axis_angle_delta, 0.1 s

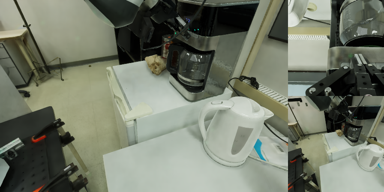R 681 3 268, 73 -14 -67, 18 98 0, 0. Camera 289 -362 417, 40 68 -61, 85 -53 -2

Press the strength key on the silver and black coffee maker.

position: -5.9 0.7 2.5; rotation: 0.13 -0.24 -0.96 0.8
